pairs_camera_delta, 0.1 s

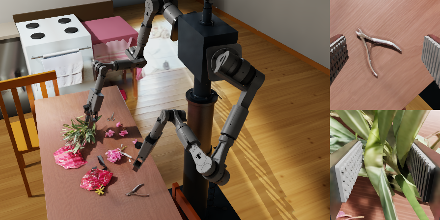R -424 77 1999, -32 88 36, -54 -48 69, 40. L -114 240 1601, -35 68 65, 40 -52 76, 65. Base. Camera 1261, 0 -83 -56

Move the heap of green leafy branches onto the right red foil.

R: position x=+1 y=+5 z=+0 rotation rx=+0.1 ry=+0.0 rz=+0.0 grip=-4 | L: position x=+0 y=+0 z=+0 grip=+2 | base forward=+0 left=+0 turn_left=+0.0
